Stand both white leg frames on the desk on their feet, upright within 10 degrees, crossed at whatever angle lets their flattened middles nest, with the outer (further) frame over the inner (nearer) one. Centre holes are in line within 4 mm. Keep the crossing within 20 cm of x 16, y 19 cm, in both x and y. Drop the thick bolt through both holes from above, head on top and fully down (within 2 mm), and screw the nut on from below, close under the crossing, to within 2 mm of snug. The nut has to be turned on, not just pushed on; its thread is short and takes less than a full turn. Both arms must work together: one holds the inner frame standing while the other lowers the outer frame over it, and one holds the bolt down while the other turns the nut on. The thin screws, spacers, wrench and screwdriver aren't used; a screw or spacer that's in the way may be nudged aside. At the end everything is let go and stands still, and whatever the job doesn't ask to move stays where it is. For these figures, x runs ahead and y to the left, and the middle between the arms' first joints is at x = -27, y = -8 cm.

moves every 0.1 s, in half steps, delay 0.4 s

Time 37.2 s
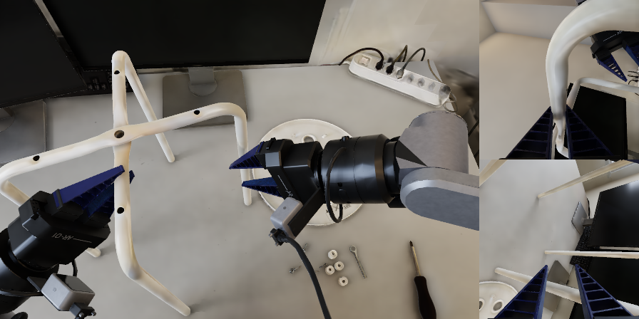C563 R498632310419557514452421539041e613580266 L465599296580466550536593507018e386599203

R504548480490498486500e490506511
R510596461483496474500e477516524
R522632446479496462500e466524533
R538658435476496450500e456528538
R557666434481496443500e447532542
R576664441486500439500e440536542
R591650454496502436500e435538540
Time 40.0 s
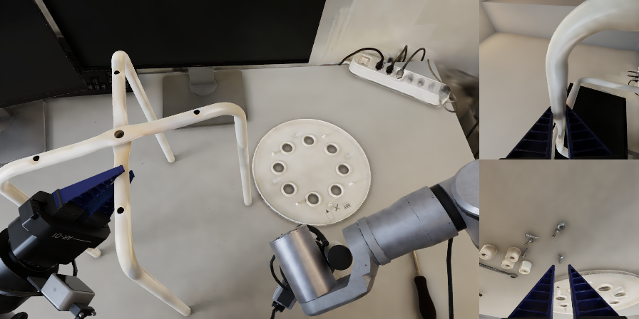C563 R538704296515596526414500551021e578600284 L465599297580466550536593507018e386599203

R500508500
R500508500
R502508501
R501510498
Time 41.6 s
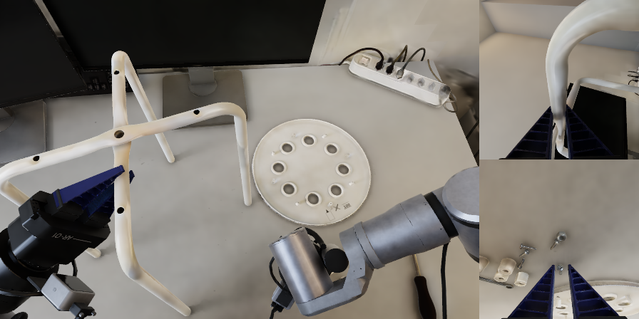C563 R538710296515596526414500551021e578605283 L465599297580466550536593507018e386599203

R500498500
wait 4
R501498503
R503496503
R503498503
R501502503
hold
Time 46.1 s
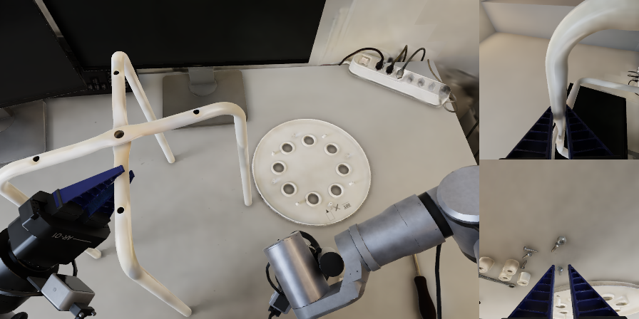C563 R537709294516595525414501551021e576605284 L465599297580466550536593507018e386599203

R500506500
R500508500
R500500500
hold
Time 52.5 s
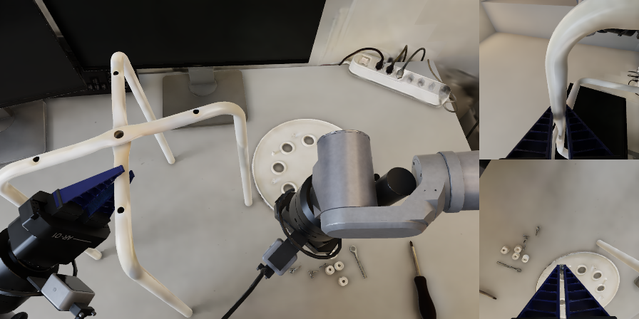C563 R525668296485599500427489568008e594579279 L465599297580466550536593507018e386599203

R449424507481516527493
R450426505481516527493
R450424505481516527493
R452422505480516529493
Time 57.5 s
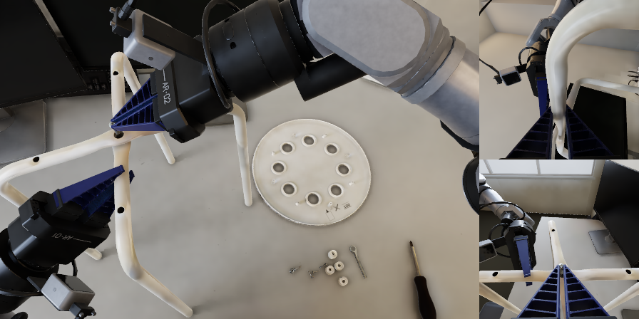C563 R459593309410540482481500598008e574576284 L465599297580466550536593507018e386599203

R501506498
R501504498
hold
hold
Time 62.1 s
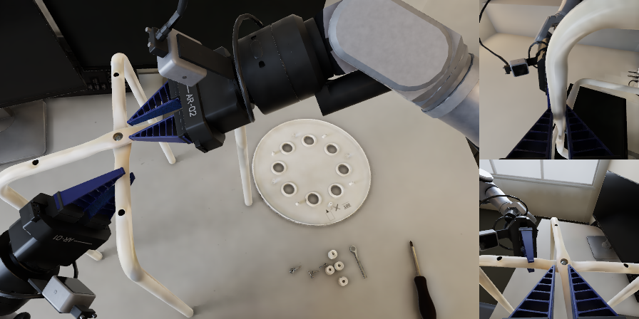C563 R468594307407532482476485596020e586580281 L466600296580465550536593507018e387602201

R529514469511498506500e540502473
R511510485e514502490
R503504497
hold
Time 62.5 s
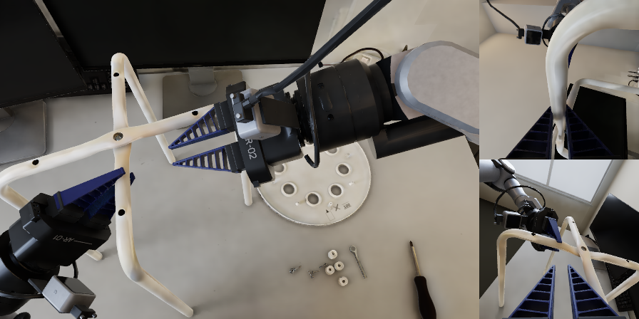C563 R480596298405525482474465590020e602581275 L466600296580465550536593507018e387602201

hold
hold
R508528513497502497500e502508501
R528604543491508489500e506528500
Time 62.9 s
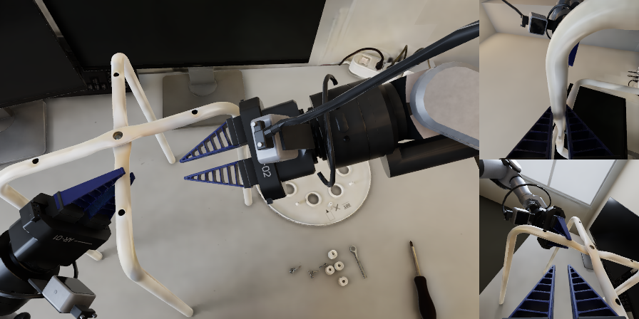C563 R482597296405525482474464589020e606583272 L466600296580465550536593507018e387602201

R559708565484516478500e512556495
R598798553479518466500e519578487
R569696520486512479500e512552489
R589712485483508474500e514554483
R633782446480504464500e517572472
R604712443480504472500e514554477
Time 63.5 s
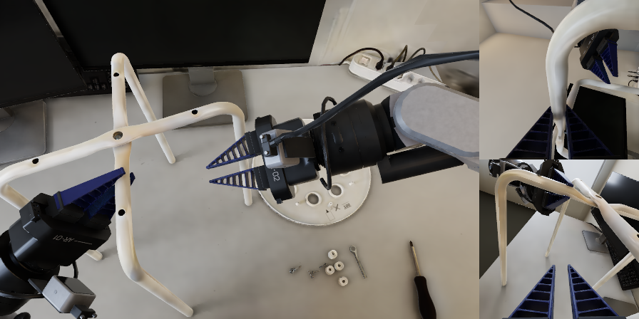C563 R493635306408537488477474594020e608591271 L466600296580465550536593507018e387602201

R594666423485500476500e514542477
R609672405487496475500e513544473
R598650399482496477500e511540474
R536554461492498491500e503516490
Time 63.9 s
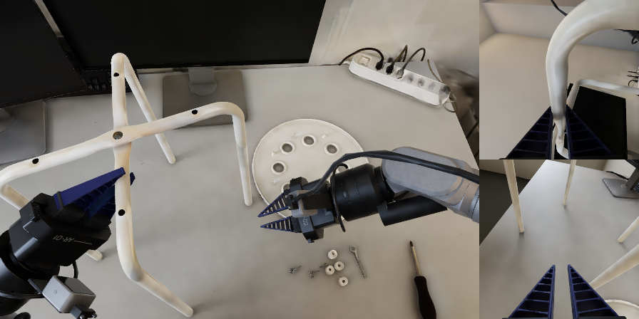C563 R514680299416553485477490597020e611603267 L466600296580465550536593507018e387602201

R504510493
hold
hold
hold
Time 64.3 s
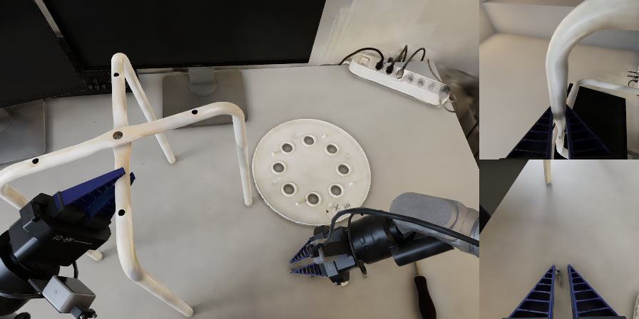C563 R530704284424562479474500597020e613609263 L466600296580465550536593507018e387602201

R500504500
R501506498
R501508498
R500508500
R500506500
R500506500
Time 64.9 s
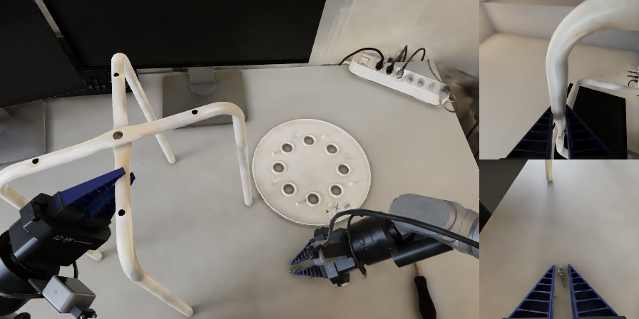C563 R530705284424562479474501597020e613610263 L466600296580465550536593507018e387602201

R500506500
R500506500
R500508500
R498506499
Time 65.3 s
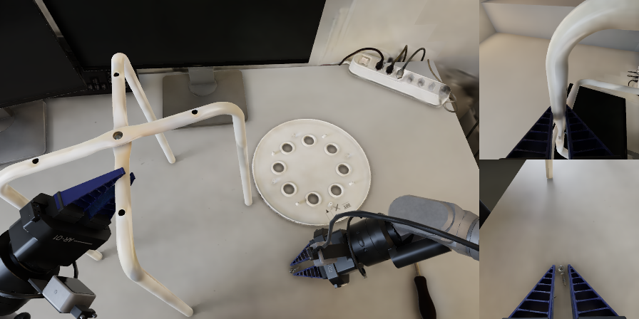C563 R530706284424562479474500597020e612611263 L466600296580465550536593507018e387602201

R498506499
R500506500
R500508500
R500508500
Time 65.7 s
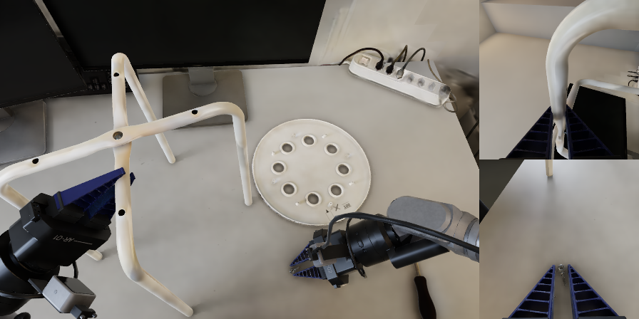C563 R530708284424562479474501596020e612612263 L465600296580465550536593507018e387602201

R500506500
R500506500
R500508500
R500500500
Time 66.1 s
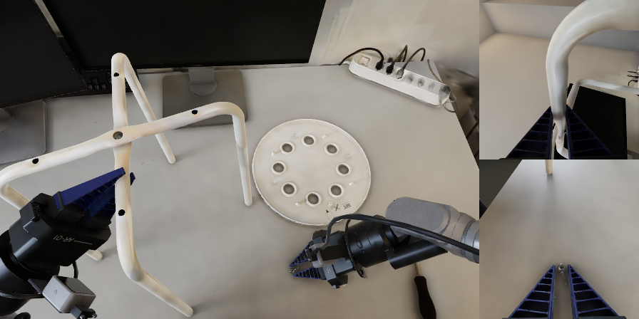C563 R530709284424562479474500596020e611613263 L465600296580465550536593507018e387602201

hold
hold
hold
hold
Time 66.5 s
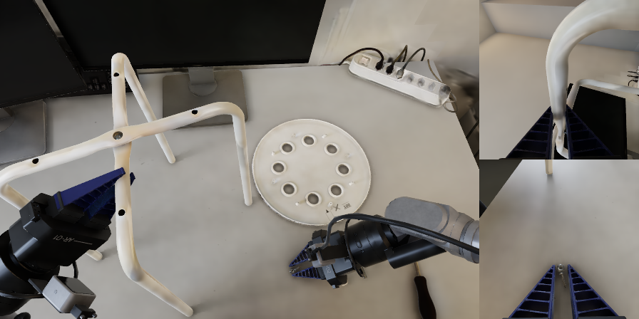C563 R530709284424561479474500597020e611614263 L465600296580465550536593507018e387602201

R500502500500500500480
R500504500500500500480
R500502500500500500491
R500502500500500500492
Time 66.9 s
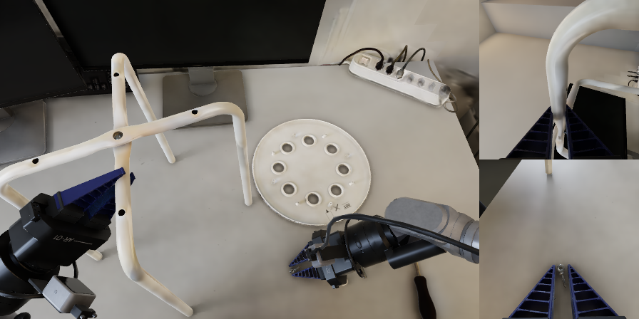C563 R530709284424562479474500597020e611614263 L465600296580465550536593507018e387602201

R500492500500500500492
R500480500
R499452502
R497432501
R497456503
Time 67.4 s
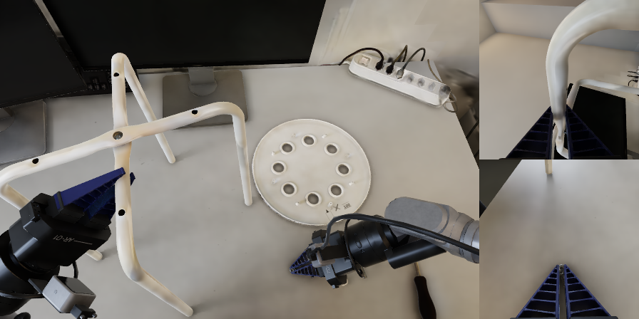C563 R530709284424562479474501597009e612612263 L465600296580465550536593507018e387602201

R496486501
hold
hold
hold
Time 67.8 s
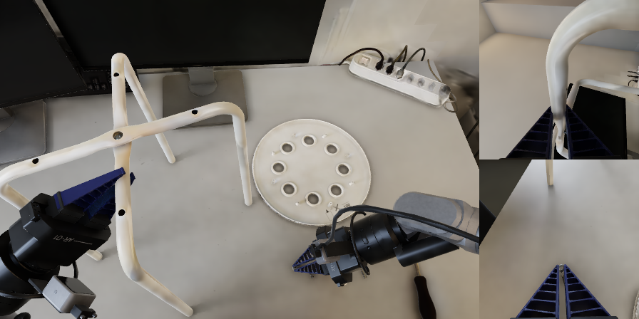C563 R530700284424562479474500597009e614607263 L465600296580465550536593507018e387602201

hold
L500500500502498501517
L500500500502498501517
L501498498500500500513
L499500497
Le502512492
Le504514495
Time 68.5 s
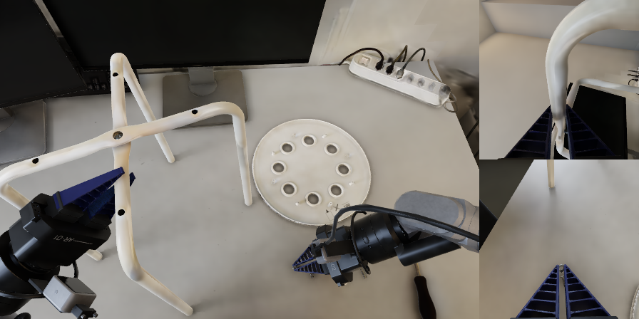C563 R530700284424562479474501597009e614606263 L465600296579465550536593508032e387602201

hold
hold
hold
hold
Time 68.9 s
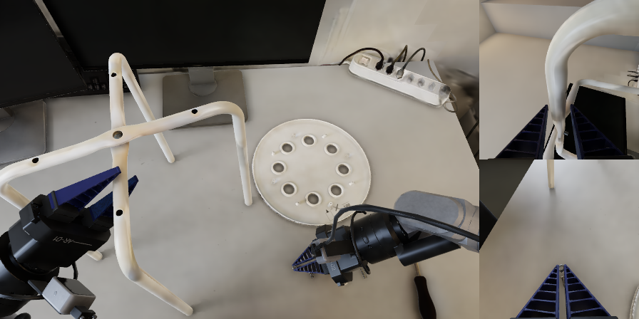C563 R530700284424562479474500597009e614606263 L465600296579465550536593507033e387603200

hold
hold
hold
L495502496500498500500e503506490
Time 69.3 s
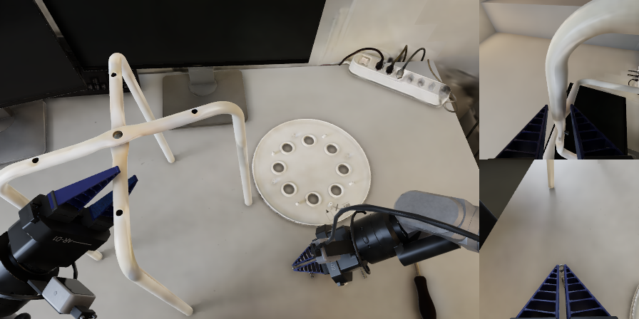C563 R530700284424562479474500597009e614606263 L465600296579465550536593507033e387603200

L482508486503492499500e509518465
L461516473505482497500e519526435
L445520463506474500500e529522411
L439522461504472506500e537512405
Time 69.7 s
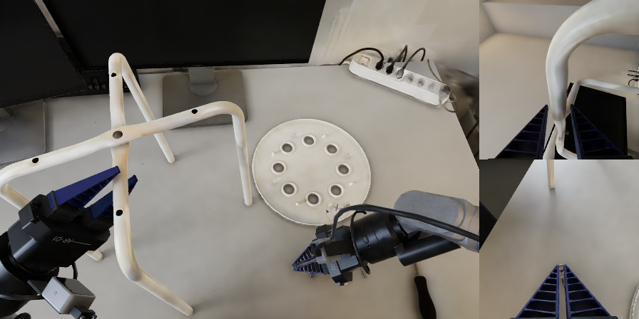C563 R530700284424562479474500597009e614606263 L465600295579465551536593508033e388605197

L447520464504474508500e538502416
L464512476502482507500e526498445
L487504489499494502500e511498478
hold
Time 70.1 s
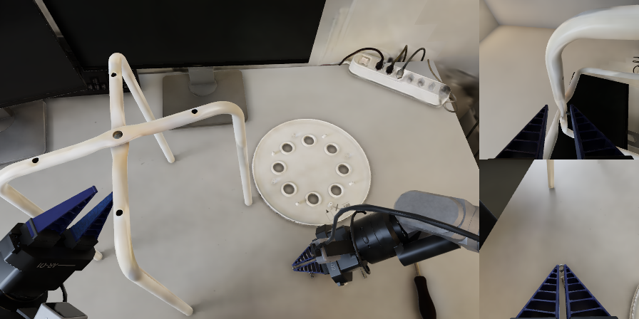C563 R530700284424562479474500597009e614606263 L455604289570464561533593517033e393608185

hold
hold
hold
L503494499504502506500e496498507
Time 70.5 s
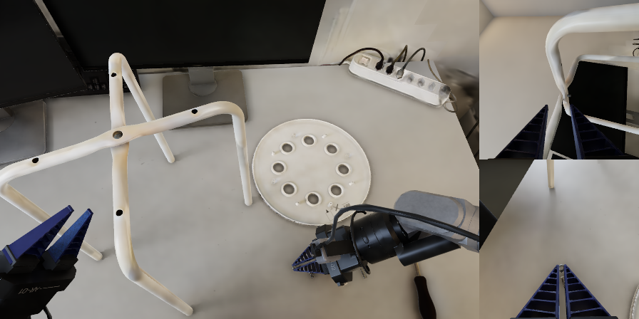C563 R530700284424562479474500597009e614606263 L450606286566466566529594520033e396608176

L509480499518510523500e484490522
L515464499535518547500e473480546
L519454500551524565500e465468562
L517448499559526576500e464456572
L511448504565528586500e469444576
L501446509566526589500e475436578
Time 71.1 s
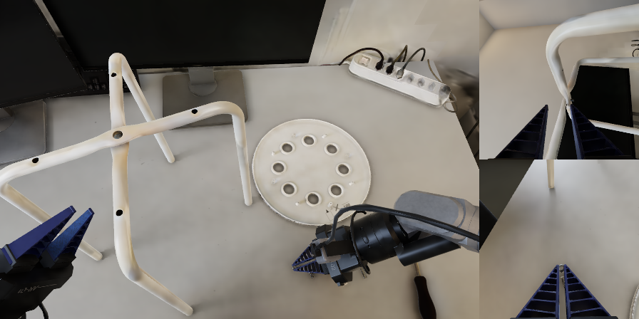C563 R530700284424562479474500597009e614606263 L453602285577470557514594531033e394605181

L488440517563520585500e484430570
L479436520557514577500e492432558
L476434522549508564500e499438548
L479442519535504547500e502452534
